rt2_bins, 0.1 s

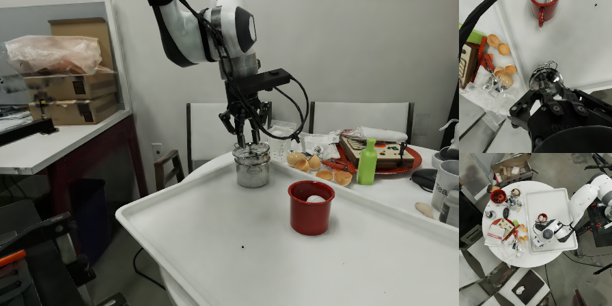R 663 158 124, 7 -7 -99, -95 30 -9, 32. Camera 158 -363 403, 59 70 -39, 75 -66 -6

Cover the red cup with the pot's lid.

0 128 128 128 128 128 128 161
